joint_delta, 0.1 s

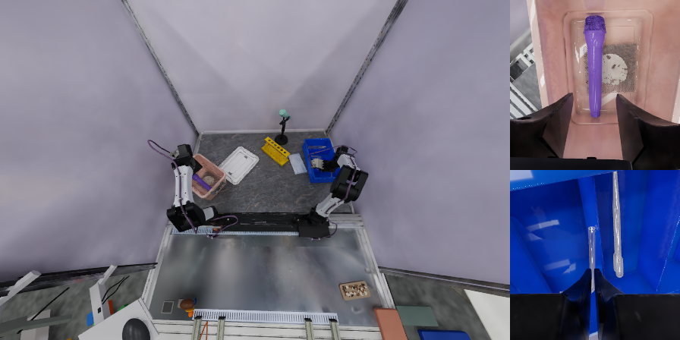R joints -26 100 67 -47 -17 -110, 332 -441 64, 28 19 -94, 96 -9 27, 5. L joints 17 70 67 -57 -19 -28, 247 423 199, 35 45 -82, 78 -63 -1, 50. Camera -164 12 955, 49 4 -87, 1 -100 -4

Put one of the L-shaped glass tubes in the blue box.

R497520483504496503495 L500500500500500500499
